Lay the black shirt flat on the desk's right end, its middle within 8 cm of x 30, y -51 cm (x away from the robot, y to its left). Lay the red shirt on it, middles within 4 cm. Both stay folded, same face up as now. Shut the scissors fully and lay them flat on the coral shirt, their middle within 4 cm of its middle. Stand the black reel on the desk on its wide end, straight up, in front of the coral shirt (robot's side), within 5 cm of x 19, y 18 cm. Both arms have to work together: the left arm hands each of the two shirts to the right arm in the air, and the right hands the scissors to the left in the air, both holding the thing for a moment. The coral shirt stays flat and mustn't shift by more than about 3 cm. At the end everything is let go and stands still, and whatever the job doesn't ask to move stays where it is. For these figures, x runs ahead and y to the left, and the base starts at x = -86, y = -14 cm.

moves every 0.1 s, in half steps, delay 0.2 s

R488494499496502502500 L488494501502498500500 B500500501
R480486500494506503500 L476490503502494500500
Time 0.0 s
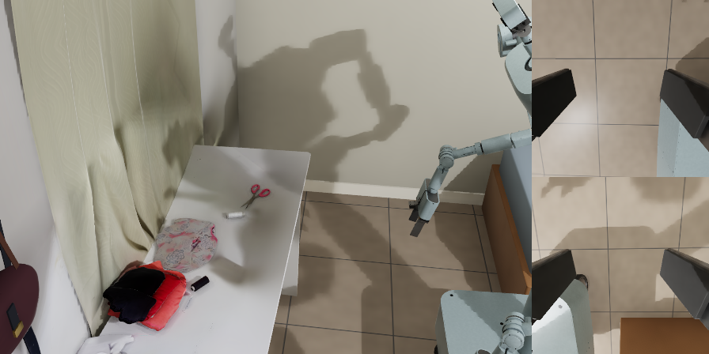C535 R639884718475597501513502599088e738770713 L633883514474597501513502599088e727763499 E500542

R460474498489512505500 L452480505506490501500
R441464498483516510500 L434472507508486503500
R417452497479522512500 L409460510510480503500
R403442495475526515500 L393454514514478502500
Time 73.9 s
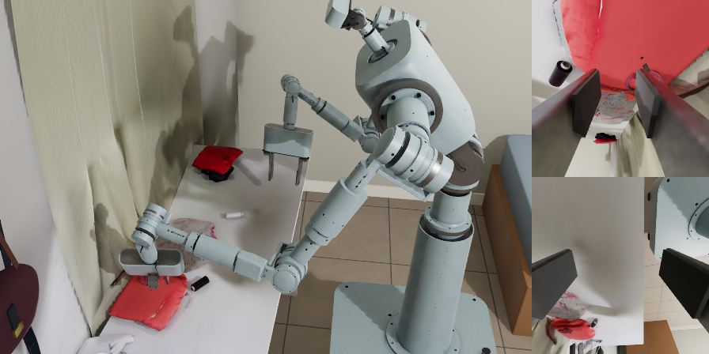C535 R513799673493597477595500469085e586777702 L430810570506588546401498517035e509752514 E500566

L551502521494560503500
L551502521494558503500
L547506518494550501500e488494530
L538510515496544501500e493498533
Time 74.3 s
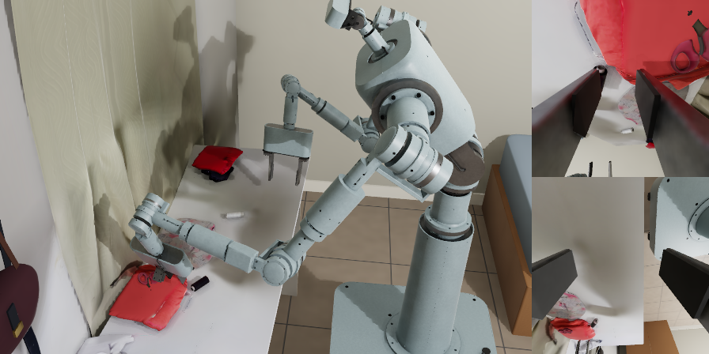C535 R513799673493597477595500469085e586777702 L440811573521590537416498554035e506749516 E500566

L526516515498530500500
L515522508498518500500
L506524503500508500500
L502526502
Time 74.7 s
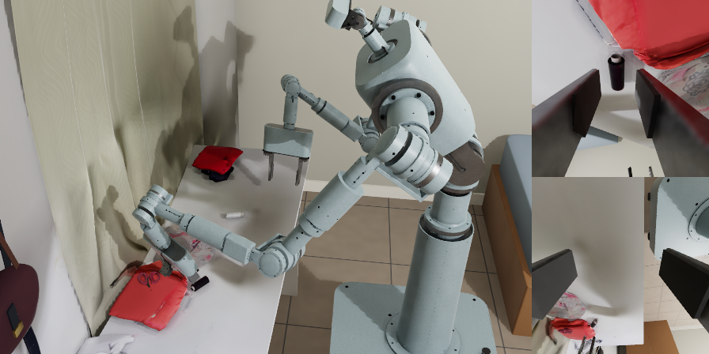C535 R513799673493597477595500469085e586777702 L446815576529591529431499573035e504748521 E500566

L502516500e508508513
L502504500e506508511
hold
hold
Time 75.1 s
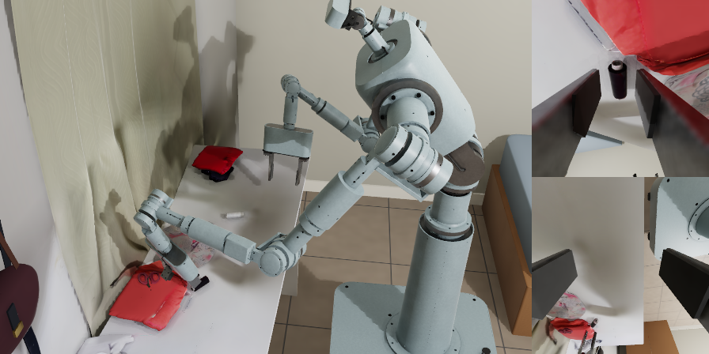C535 R513799673493597477595500469085e586777702 L446817576529591528432499573035e505749522 E500566

hold
L507506507498498500500
L514514514498494502500
L521522517500494500500
L523524517500494500500
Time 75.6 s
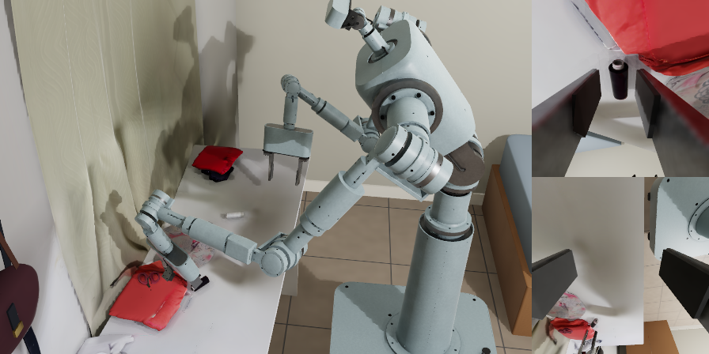C535 R513799673493597477595500469085e586777702 L448819577528592528430500572035e506751523 E500566

L516524514
L514524512e519518520
L509520509e515514522
L507518509
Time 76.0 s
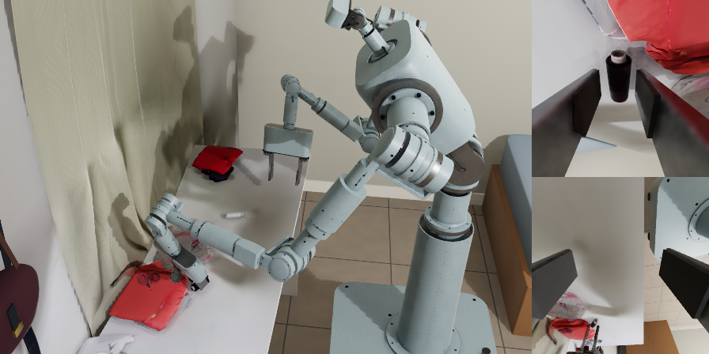C535 R513799673493597477595500469085e586777702 L451824580527592529428499570035e510754524 E500566

L505510503500500500495
L502504502500500500495
L500500500500500500489
L500500500500500500489
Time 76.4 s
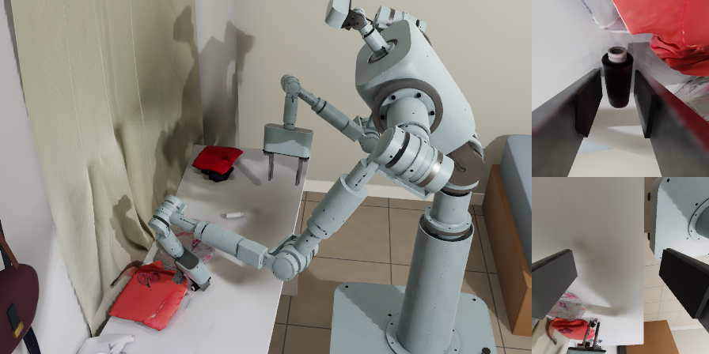C535 R513799673493597477595500469085e586777702 L452826581527592529428499570028e512756526 E500566

L500500500500500500489
L500500500500500500489
L500500500500500500489
L500500500500500500495
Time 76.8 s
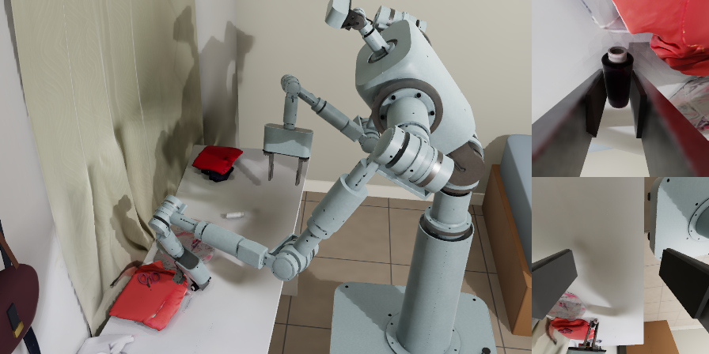C535 R513799673493597477595500469085e586777702 L452826581527592529428499570022e512756526 E500566

L500500500500500500495
L500500500500500500495
L500500500500500500505
hold
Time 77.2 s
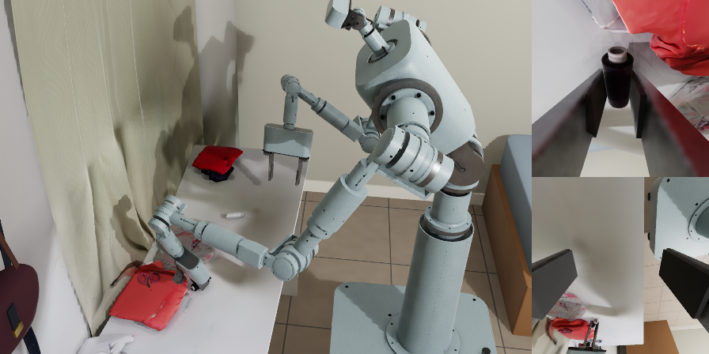C535 R513799673493597477595500469085e586777702 L452826581527592529428499570022e512756526 E500566

hold
L500484500
L500468500
L500464498497500505500
L499462496491500509500
L500470486479502525500
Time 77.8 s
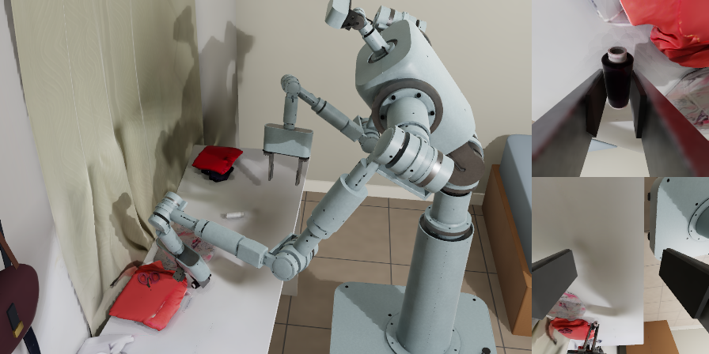C535 R513799673493597477595500469085e586777702 L452820581525593527428499570022e514757526 E500566

L501478478467504537500e547538502
L508490473458506546500e559544502
L509496475455508553500
L513498474453508553500
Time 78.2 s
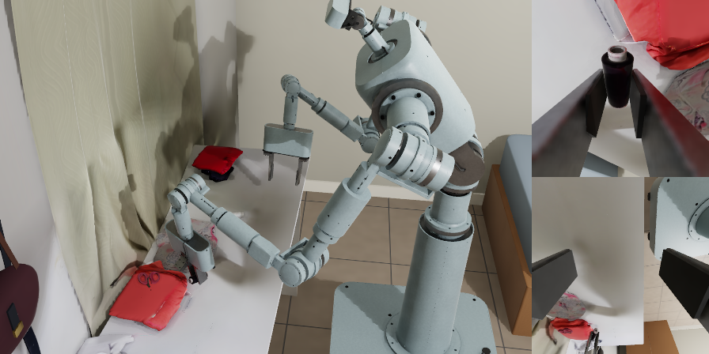C535 R513799673493597477595500469085e586777702 L451816576501600505430497571022e519762524 E500566

L510498470451508553500
L510498470451508553500
L510498470451508555500e554530496
L508498473453508553500e564532507
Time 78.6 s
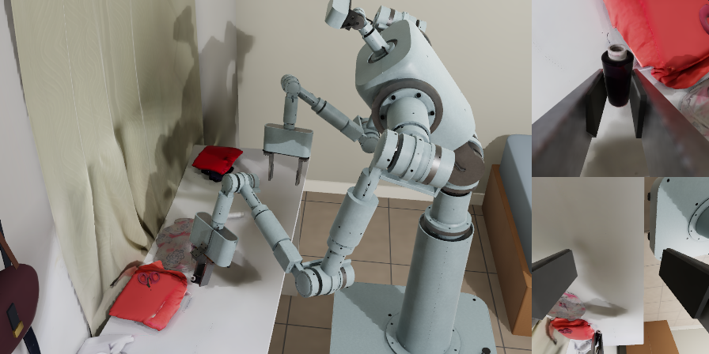C535 R513799673493597477595500469085e586777702 L452814570461588471434496575022e529768522 E500566

L513504474454506549500
L509508479461504542500
L507512481468504535500e550520513
L504522487479504521500e557522518
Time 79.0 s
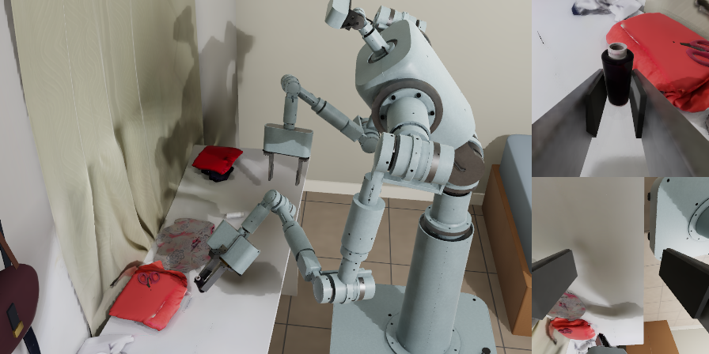C535 R513799673493597477595500469085e586777702 L453814564431551449439497579022e540773523 E500566

L509536493489502510500
L503532495
L500528498e537512521
L500516500e537512521
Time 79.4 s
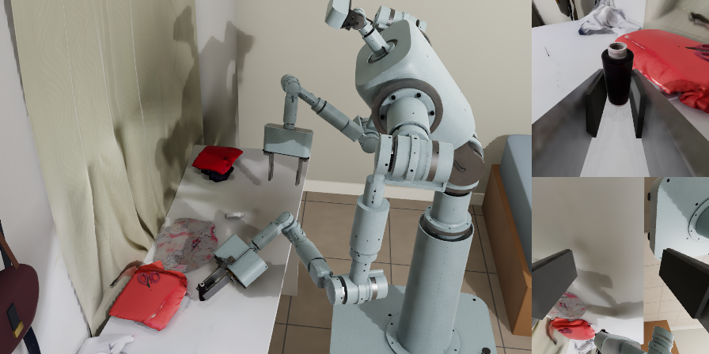C535 R513799673493597477595500469085e586777702 L454819562427541446440499580022e546776525 E500566

L508510499
L502500500
hold
hold
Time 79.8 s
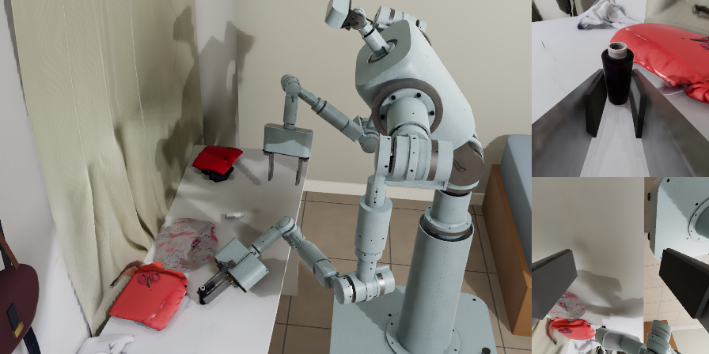C535 R513799673493597477595500469085e586777702 L454821562427541446440498580022e551777527 E500566

L500502500
L498504500
L498504500498500498500e525506517
L500504500e531508522
L504508499
L502508500
L500506500
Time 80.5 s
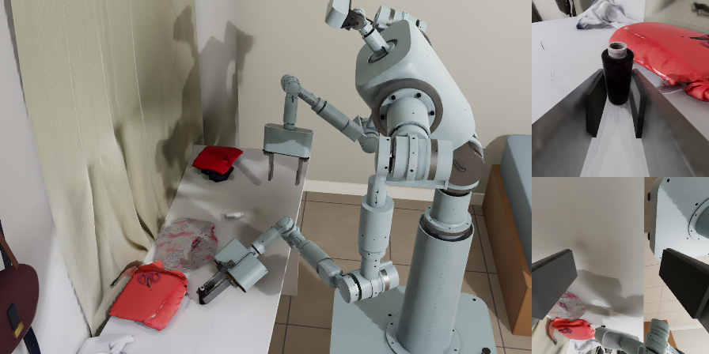C535 R513799673493597477595500469085e586777702 L454822562427541446441500580022e554778529 E500566

L500504498e518504512
L500500500
L500500500
L496498501
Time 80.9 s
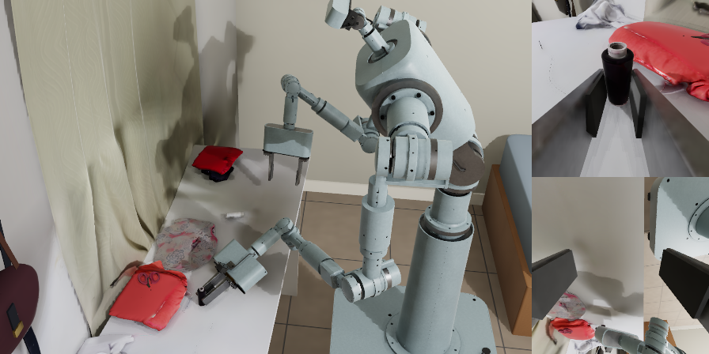C535 R513799673493597477595500469085e586777702 L454822562426541446441500580022e555778530 E500566

hold
hold
hold
L500500500500500500528
L500500500500500500528
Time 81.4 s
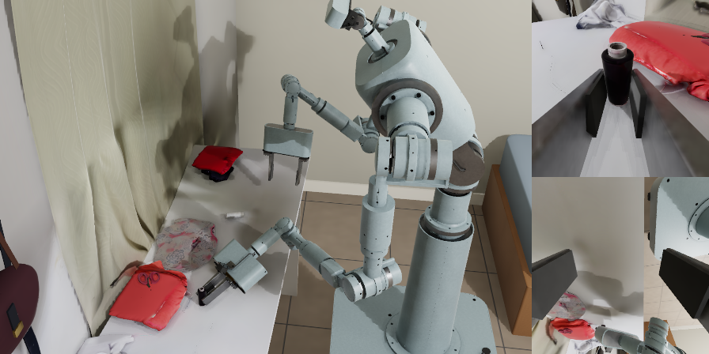C535 R513799673493597477595500469085e586777702 L453822562427541446441500580022e556778531 E500566

L500500500500500500515
hold
L509494507
L520488515
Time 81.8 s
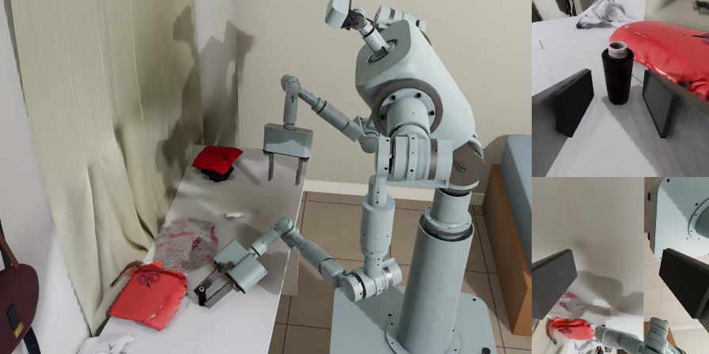C535 R513799673493597477595500469085e586777702 L454822562427541446440500580050e557778531 E500566

L534480524
L541474531e538506523
L541462533e542506524
L541452531
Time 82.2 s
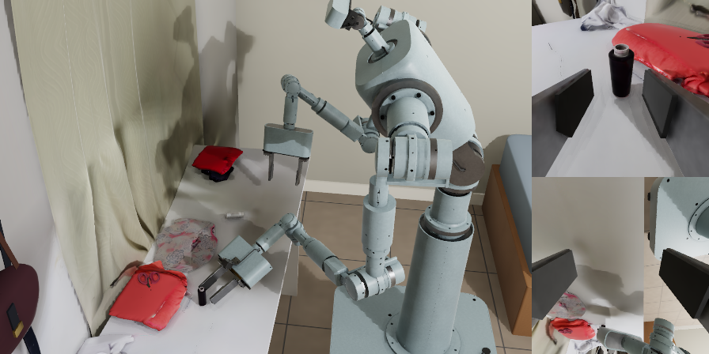C535 R513799673493597477595500469085e586777702 L460818567427541445440501580050e560779534 E500566

L532446526
L527448520
L518462516
L514476510e524500515
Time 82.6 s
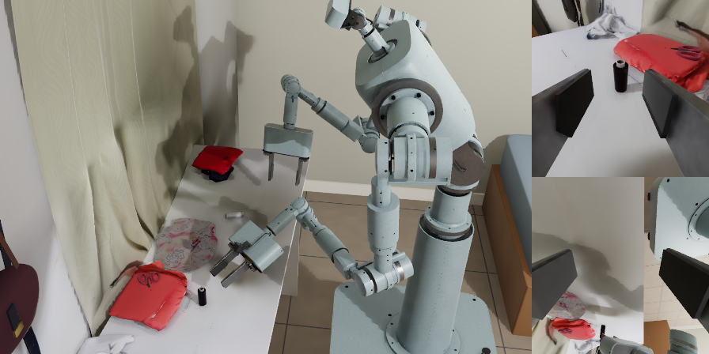C535 R513799673493597477595500469085e586777702 L467807571427541445440501580050e565779538 E500566

L507488505e522500511
L504500501
hold
hold
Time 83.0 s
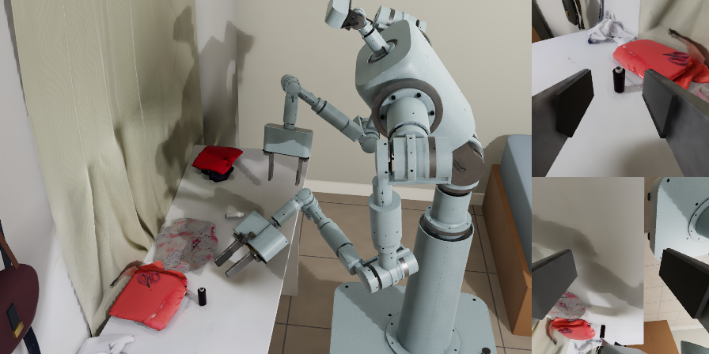C535 R513799673493597477595500469085e586777702 L468805573427541446441500580050e567779540 E500566

hold
hold
hold
hold
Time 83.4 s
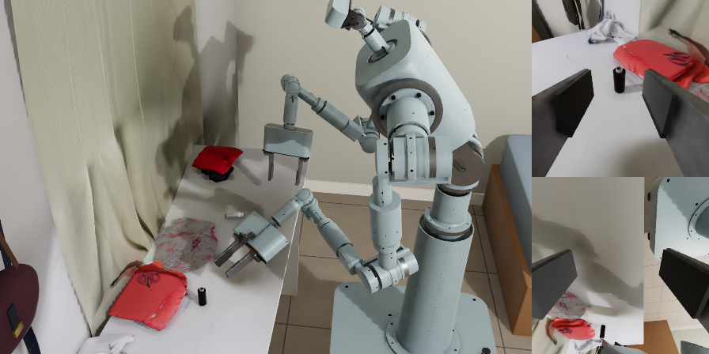C535 R513799673493597477595500469085e586777702 L468805573427541446441500580050e567779540 E500566

hold
hold
hold
hold
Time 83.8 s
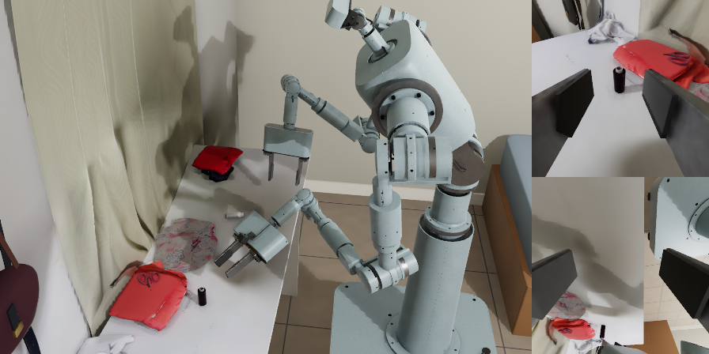C535 R513799673493597477595500469085e586777702 L468805573427541446441500580050e567779540 E500566

hold
hold
hold
hold
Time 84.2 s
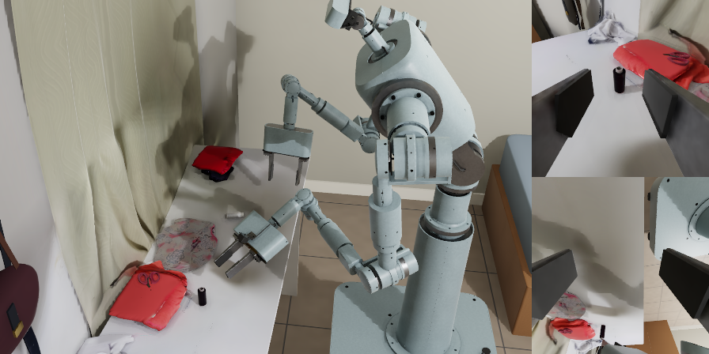C535 R513799673493597477595500469085e586777702 L468805573427541446441500580050e567779540 E500566

done
